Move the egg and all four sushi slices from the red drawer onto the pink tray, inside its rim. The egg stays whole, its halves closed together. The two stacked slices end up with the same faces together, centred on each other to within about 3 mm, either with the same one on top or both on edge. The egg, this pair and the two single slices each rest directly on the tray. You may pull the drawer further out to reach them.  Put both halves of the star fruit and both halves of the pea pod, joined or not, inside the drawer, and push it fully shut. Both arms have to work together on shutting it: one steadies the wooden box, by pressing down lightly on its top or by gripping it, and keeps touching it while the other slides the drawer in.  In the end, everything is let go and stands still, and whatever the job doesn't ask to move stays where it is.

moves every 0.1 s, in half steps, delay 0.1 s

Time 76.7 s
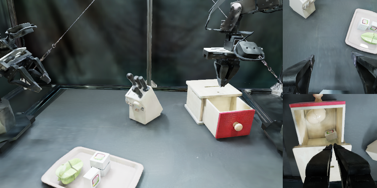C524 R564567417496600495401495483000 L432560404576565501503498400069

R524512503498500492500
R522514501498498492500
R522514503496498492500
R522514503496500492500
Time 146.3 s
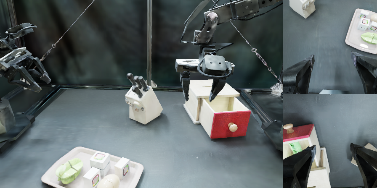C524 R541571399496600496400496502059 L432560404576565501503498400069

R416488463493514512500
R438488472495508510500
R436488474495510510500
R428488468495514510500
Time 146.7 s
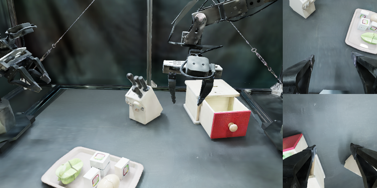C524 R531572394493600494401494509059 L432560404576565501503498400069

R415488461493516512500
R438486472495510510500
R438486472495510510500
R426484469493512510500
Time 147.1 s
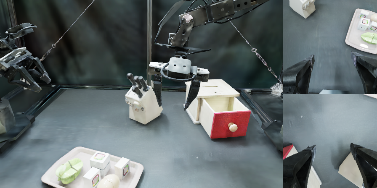C524 R521572389490599492402492517059 L432560404576565501503498400069

R413484461493514512500
R438482472495510510500
R438482472495510512500
R428482466493514512500
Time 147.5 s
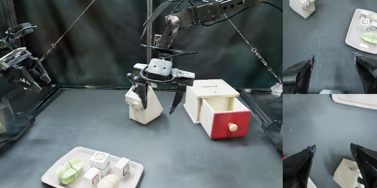C524 R510572384487599490403490524059 L432560404576565501503498400069

R413480459491516515500
R436480470495510512500
R436478470495510512500
R426476469493512512500
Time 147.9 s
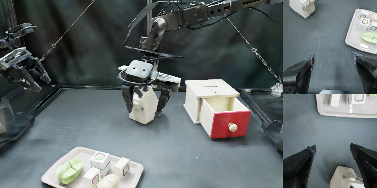C524 R500573379484598488406488531059 L432560404576565501503498400069

R415476461491514513500
R440478472493510510500
R440482470495508510500
R430486466495510512500
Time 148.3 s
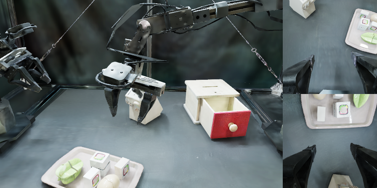C524 R490573374481597487408487538059 L432560404576565501503498400069

R417492459495510512500
R442484472495506512500
R444492473497504510500
R434500472497502510500
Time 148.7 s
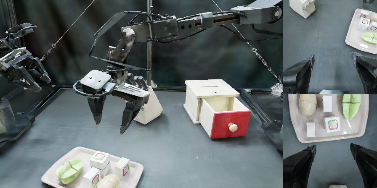C524 R480577369478597486410486542059 L432560404576565501503498400069

R430506466498500508500
R448498473498500508500
R455490479499502510500
R455486481497502510500
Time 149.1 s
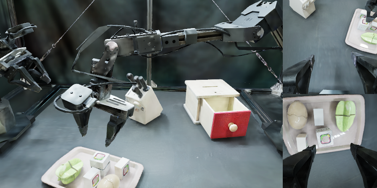C524 R472583365479597486411486543059 L432560404576565501503498400069

R457486483497502510500
R461480484497500510500
R467476486497500510500
R471474488498500508500
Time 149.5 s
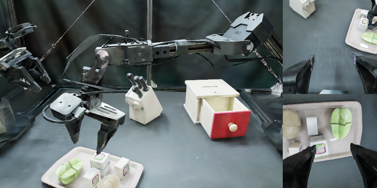C524 R467587363478597486411486543059 L432560404576565501503498400069

R471470488497502510500
R473472488497502510500
R473470490497502510500
R473470488497500510500
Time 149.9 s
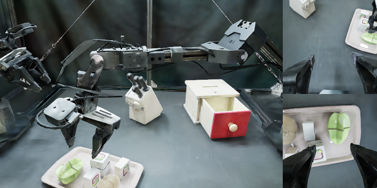C524 R464589362478597486411486543059 L432560404576565501503498400069

R479466491499500510500
R484462493499500510500
R486460495497502510500
R484458495497502510500
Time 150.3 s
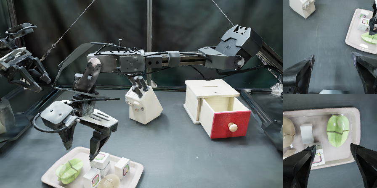C524 R463590361478597486411486542059 L432560404576565501503498400069

R486462495497502508500
R486460495497500510500
R490470497497500508500
R492474498498500506500
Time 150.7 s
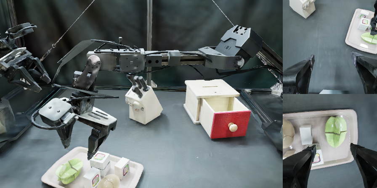C524 R462588360477596486411485543059 L432560404576565501503498400069

R496474500
R498478500
R496482500
R498492500
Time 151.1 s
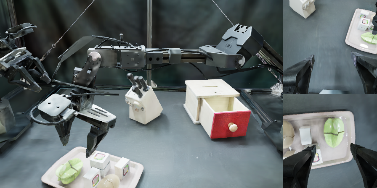C524 R462586360475596485411483543059 L432560404576565501503498400069

hold
hold
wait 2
R494520496
R488534493498502500500
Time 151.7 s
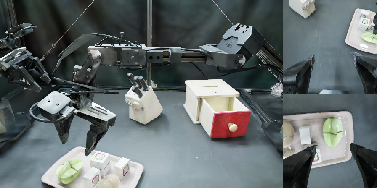C524 R461584360474595485412482543059 L432560404576565501503498400069

R485554489498504500500
R487566487
R491556489
R495552490
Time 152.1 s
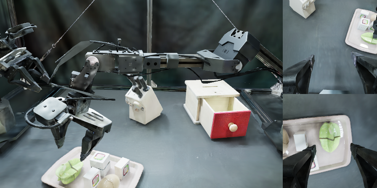C524 R458588359472595485412481544059 L432560404576565501503498400069

R498548496
R498546496
R500538498
R502538498
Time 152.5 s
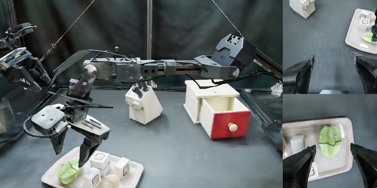C524 R457592358472595485413481544059 L432560404576565501503498400069

R502540498
R502544498
R502546498
R504540496
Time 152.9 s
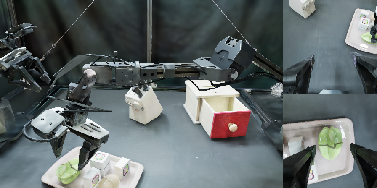C524 R457594358472595485413481545059 L432560404576565501503498400069

R504530498
R504528498
R504528498
R504528498
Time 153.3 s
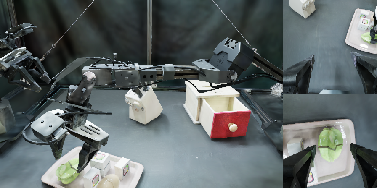C524 R457595358471595485413481545059 L432560404576565501503498400069

R506526500
R504520498
R504514498
R502508500
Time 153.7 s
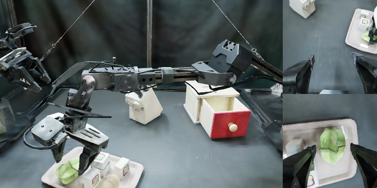C524 R457598358473595485412482545059 L432560404576565501503498400069

hold
hold
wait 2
R500502502500502500470
R500500502500502500470
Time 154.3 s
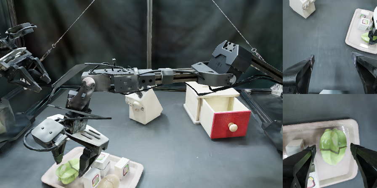C524 R457598358473595485412482545054 L432560404576565501503498400069

R502500500500500500482
R502502502502500500489
R504504502502500498492
R504508502502500498495
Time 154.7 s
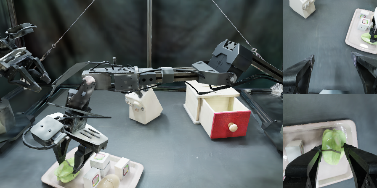C524 R456597358472595485413481545035 L432560404576565501503498400069

R504508502
R504508502
R504508502500500498507
R504508502
R504508502
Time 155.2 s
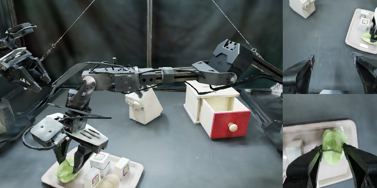C524 R456598358471595485413481545033 L432560404576565501503498400069

R504508502
R506508502
R504508502
R504508502
R504506502
R504506502
R504506502
R504508502500500496526
R504508502500500496526
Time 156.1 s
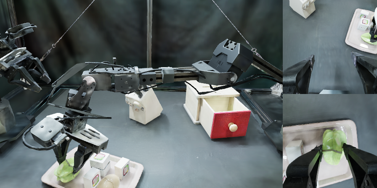C524 R456598358472595485413481545038 L432560404576565501503498400069

R502506502500500498516
hold
hold
hold
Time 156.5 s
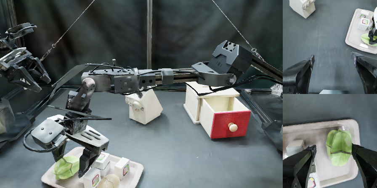C524 R457599358473595485413482545058 L432560404576565501503498400069

hold
R498504502
R496508502
R496510500
R494506500
R492500500
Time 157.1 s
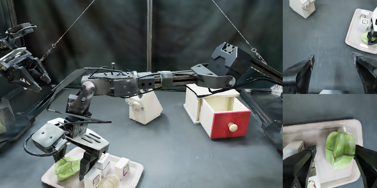C524 R457601358474595485412483545058 L432560404576565501503498400069

R494496500
R494492500
R494490500
R498494500
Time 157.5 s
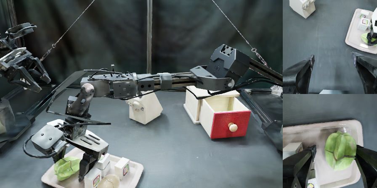C524 R457602357474595485412483545058 L432560404576565501503498400069

R496494502
R498494502
R498494500
R498492498
R498494502
R498494500
R500496500
R498496502
hold
R500496500
hold
hold
R500496500
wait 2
R500498500500500500473
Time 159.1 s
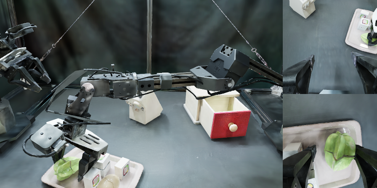C524 R456601357473595485413482545058 L432560404576565501503498400069

R500498500500500500473
R500498500500500500484
R500498500500500500492
R500498498500500500493
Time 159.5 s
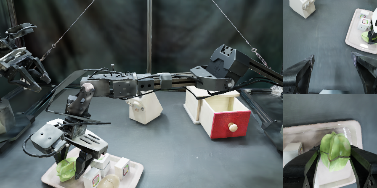C524 R457601357473595485412482545040 L432560404576565501503498400069

R500498500500500500493
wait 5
R502484500
R504468500
R504456500
R506454500
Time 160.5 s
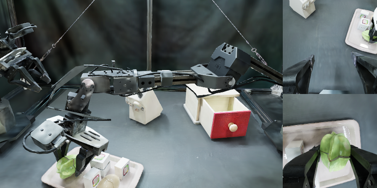C524 R457598357474595485412483545040 L432560404576565501503498400069

R512430501
R518404503
R539398514500498502490
R557408520498494498490
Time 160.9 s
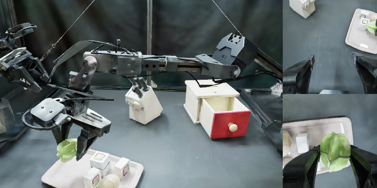C524 R460585358473595485412482545039 L432560404576565501503498400069

R568446530496492498490
R575478539496490496490
R577502543494490494490
R579508541494490494490
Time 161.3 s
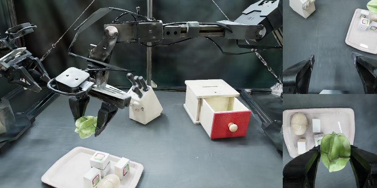C524 R471573362474595481410483539039 L432560404576565501503498400069

R579508539494490494490
R579510539496490494490
R578510537494488494490
R581514539494488492490
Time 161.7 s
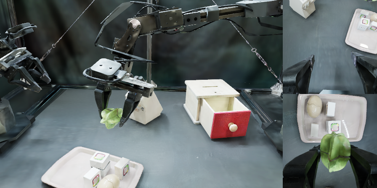C524 R484571369476594476407485533039 L432560404576565501503498400069

R580514537494490492490
R580514537494490492490
R580514537494490492490
R580516537494490492490
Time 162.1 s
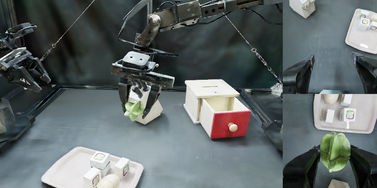C524 R498570375479594472404486525039 L432560404576565501503498400069

R580518537494490492490
R582518537493488490490
R584518535493488488490
R584520535493488488490
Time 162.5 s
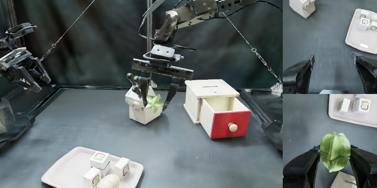C524 R510568382482593468403487518039 L432560404576565501503498400069

R584520535491490489490
R582520535491490489490
R584520535491490489490
R584522533491488489490
